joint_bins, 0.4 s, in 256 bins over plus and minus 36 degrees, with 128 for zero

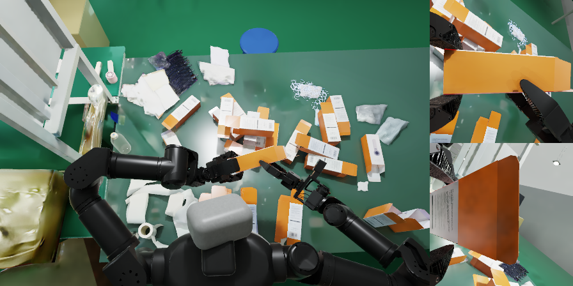R joints 94 -71 -65 -141 -122 0 26, 368 -183 372, 65 76 -4, 35 -35 -87, 92. L joints -115 38 -103 -134 105 35 27, 362 -101 344, 37 -66 -66, -93 -25 -27, 60. Camera 21 3 1362, 40 -1 -92, -4 -100 -1

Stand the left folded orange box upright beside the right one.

128 128 129 127 127 127 127 76 128 128 128 128 128 128 128 52
